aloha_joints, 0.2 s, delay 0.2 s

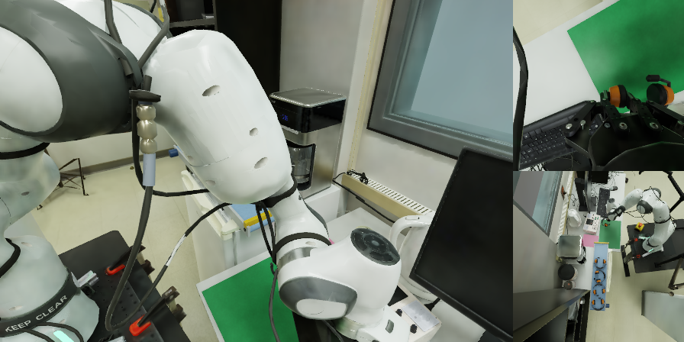R joints -48 39 2 -116 -2 154 -7, 402 -419 84, -1 1 -100, 59 81 1, 35. Camera 106 -503 697, 59 64 -50, 73 -68 -1
[-0.843, 0.683, 0.032, -2.025, -0.034, 2.694, -0.121, 0.40]

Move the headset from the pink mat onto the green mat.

[-0.839, 0.779, 0.025, -1.983, -0.039, 2.747, -0.118, 0.00]
